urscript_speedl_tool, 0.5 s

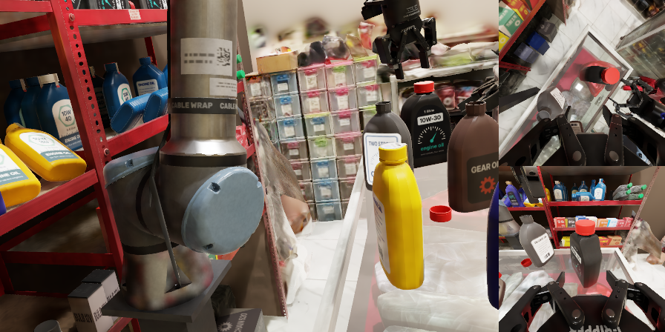R 482 254 1069, -82 50 28, 32 0 95, 87. L 349 129 1006, 16 98 10, 94 -18 30, 67. Camera 380, -4 28 96, 99 16 0

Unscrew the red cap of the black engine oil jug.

speedl(in_tool([0.000, 0.000, 0.000, 0.00, 0.00, 0.00]), a=5) # right
rq_move(5) # right
speedl(in_tool([0.037, 0.041, 0.016, 0.08, -0.05, 0.26]), a=5) # left
rq_move(48) # left
